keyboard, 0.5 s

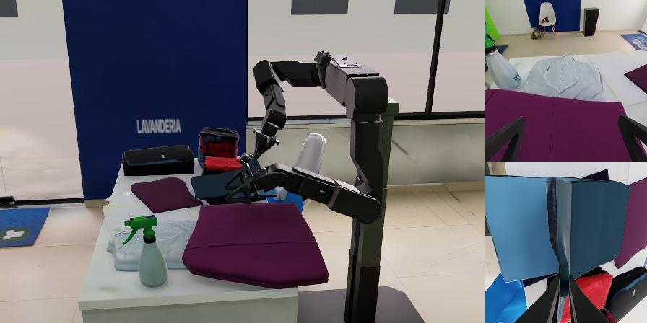R 56 694 1975, -45 89 -13, -88 -46 -12, 9. L -46 677 1563, -94 34 -8, -9 0 100, 99. Camera 853, 0 34 94, 100 0 0

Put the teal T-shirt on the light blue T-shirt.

R> d28 f42 w2 l2 x9
